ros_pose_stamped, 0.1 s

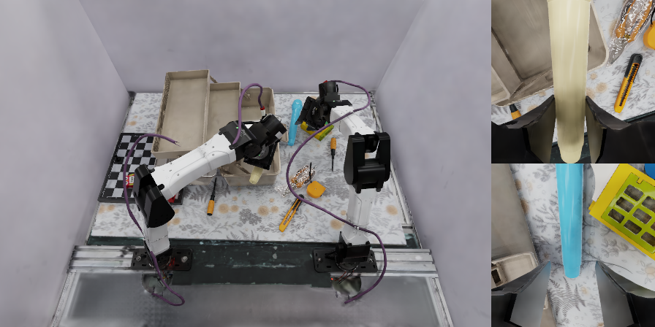R 511 -204 88, 57 25 -79, -19 -89 -42, 51. L 264 -29 200, 49 -21 -85, -36 -93 3, 32. Camera -190 -3 947, 52 3 -86, 1 -100 -2
right_pose: {position: {x: 0.5110, y: -0.2040, z: 0.0880}, orientation: {x: -0.932, y: 0.155, z: -0.274, w: 0.179}}
right_gripper: {position: 0.0510}
left_pose: {position: {x: 0.2644, y: -0.0286, z: 0.2003}, orientation: {x: 0.946, y: -0.171, z: 0.268, w: 0.063}}
left_gripper: {position: 0.0317}

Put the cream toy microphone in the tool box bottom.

right_pose: {position: {x: 0.5107, y: -0.2041, z: 0.0878}, orientation: {x: -0.932, y: 0.155, z: -0.274, w: 0.179}}
right_gripper: {position: 0.0513}
left_pose: {position: {x: 0.3092, y: -0.0266, z: 0.1890}, orientation: {x: 0.956, y: -0.078, z: 0.281, w: 0.026}}
left_gripper: {position: 0.0000}
